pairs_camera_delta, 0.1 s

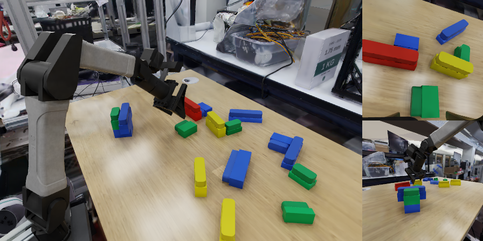R -18 -21 816, 66 39 65, 63 18 -75, 73. Camera 514, -5 -83 -55

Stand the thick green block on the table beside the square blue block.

position x=+7 y=+11 z=+4 rotation rx=+0.1 ry=-0.7 rz=+3.0 grip=+1
